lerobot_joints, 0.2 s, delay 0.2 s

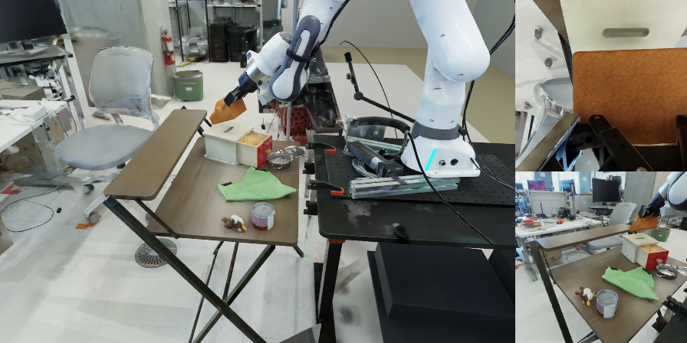R joints -3 32 -11 -128 -1 202 9, 671 -173 213, 64 -21 -74, 32 95 0, 54. Camera 382 1009 675, 13 -84 -53, -99 -15 0
{"j1.pos": -3.1, "j2.pos": 31.8, "j3.pos": -11.4, "j4.pos": -127.9, "j5.pos": -0.5, "j6.pos": 202.3, "j7.pos": 9.4, "grip.pos": 60}

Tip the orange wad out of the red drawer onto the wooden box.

{"j1.pos": -2.7, "j2.pos": 37.7, "j3.pos": -11.8, "j4.pos": -125.7, "j5.pos": -0.1, "j6.pos": 208.1, "j7.pos": 10.4, "grip.pos": 76}
